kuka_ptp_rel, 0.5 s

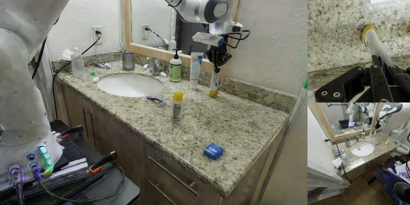R joints -28 40 16 -76 -11 125 3, 746 -209 135, 16 -2 -99, 26 96 2, 9. Camera -88 -580 388, 66 61 -45, 68 -73 2

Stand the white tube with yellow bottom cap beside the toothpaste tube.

PTP_REL {A1 0.04, A2 0.26, A3 0.02, A4 0.15, A5 -0.08, A6 -0.07, A7 0.24}
GRIP(0.0)
